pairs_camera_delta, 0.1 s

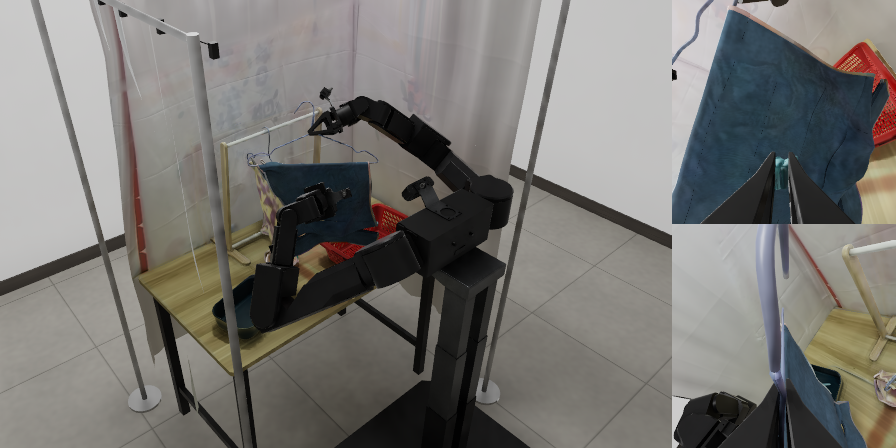R -74 -282 1812, -90 43 0, 4 6 100, 4. L -14 -84 1762, 38 -26 89, 35 93 12, 10. Base. Camera 1343, 0 -83 -56

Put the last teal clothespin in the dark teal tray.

R: position x=+4 y=-3 z=+9 rotation rx=-0.9 ry=+0.4 rz=+0.5 grip=-4 | L: position x=-9 y=+10 z=+3 rotation rx=+0.7 ry=-1.6 rz=-1.1 grip=-10 | base forward=+0 left=+0 turn_left=+0.0
